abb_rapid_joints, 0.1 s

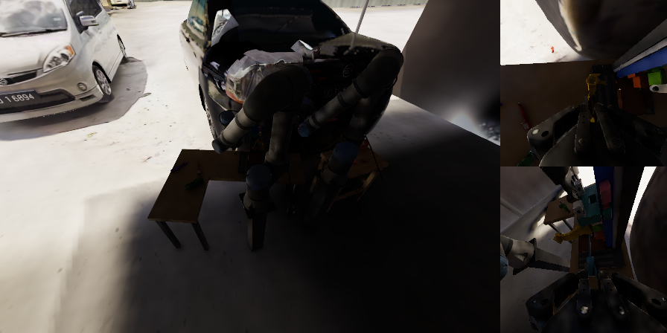R joints -56 -91 -144 -11 122 -21, 338 -10 701, -2 63 -78, 87 -37 -32, 16. L joints -62 -88 -143 -28 76 52, 422 253 649, 26 -13 -96, -44 -90 0, 9. Camera -509 482 1448, 66 -24 -71, -35 -94 0
T_ROB_R: MoveAbsJ [-55.7,-91.5,-143.8,-11.0,122.3,-21.0], vmax, fine, tool0;
T_ROB_R: g_MoveTo 15.5;
T_ROB_L: MoveAbsJ [-62.1,-88.4,-143.1,-28.4,76.0,52.0], vmax, fine, tool0;
T_ROB_L: g_MoveTo 8.8;

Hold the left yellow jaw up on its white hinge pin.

T_ROB_R: g_MoveTo 0.5;
T_ROB_L: MoveAbsJ [-62.7,-85.1,-144.0,-31.2,76.3,52.2], vmax, fine, tool0;
T_ROB_L: g_MoveTo 0.3;
